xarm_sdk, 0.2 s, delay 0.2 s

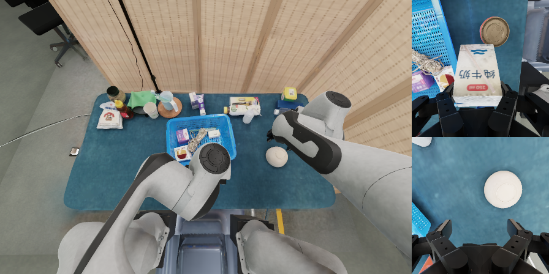R 401 -321 191, -5 7 -100, -37 -93 -5, 85. L 242 40 225, 6 18 -98, -100 -2 -7, 60. Camera 134 -1 871, 38 2 -92, 6 -100 1
right.set_servo_cartesian([400.6, -321.4, 191.2, -177.1, 4.2, -21.3])
right.set_gripper_position(847)
left.set_servo_cartesian([242.0, 40.4, 224.7, -176.2, 10.1, -88.0])
left.set_gripper_position(602)

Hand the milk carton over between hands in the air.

right.set_servo_cartesian([401.5, -341.3, 184.2, -178.1, 2.0, -17.5])
right.set_gripper_position(849)
left.set_servo_cartesian([242.7, 38.8, 225.0, -176.1, 9.8, -88.3])
left.set_gripper_position(199)
